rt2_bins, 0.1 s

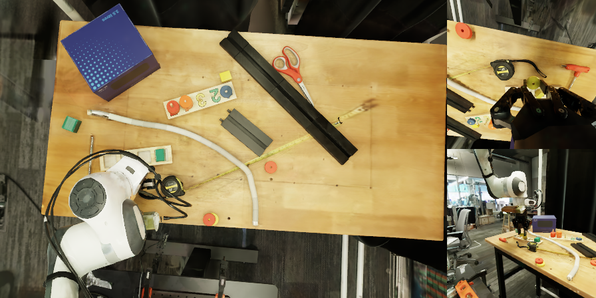R 484 180 75, 3 -1 -100, -21 98 -1, 36. Camera 547 -51 1023, 6 1 -100, 12 -99 0

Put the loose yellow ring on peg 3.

0 136 124 131 129 128 119 255
